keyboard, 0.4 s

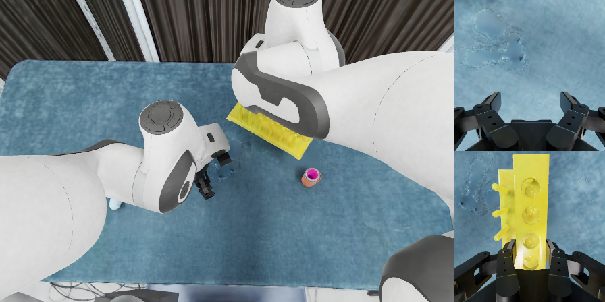R 113 669 405, 3 100 0, 55 -1 83, 37. L -73 739 238, 11 99 2, 41 -3 -91, 78. Camera 859, -1 92 39, 100 1 0

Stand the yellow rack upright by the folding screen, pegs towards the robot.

R> d20 f2 w7 q11 x36 L> d41 w1 i3 e3 l9
